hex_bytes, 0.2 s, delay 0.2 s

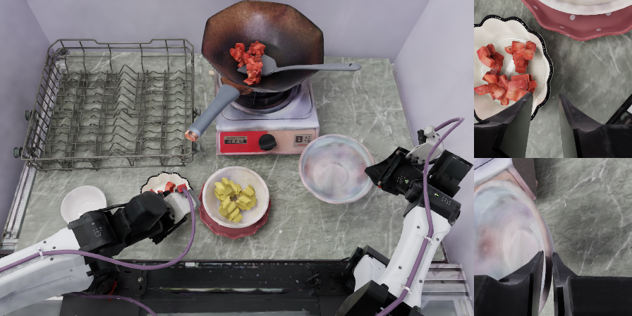R 361 788 411, -21 54 81, 88 46 -8, 9. L -128 877 315, 48 70 53, 58 20 -79, 29. Camera 956, 4 87 48, 100 -4 0

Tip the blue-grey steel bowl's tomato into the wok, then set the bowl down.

7618B58807F77F5835FFF800800800800800800AD4
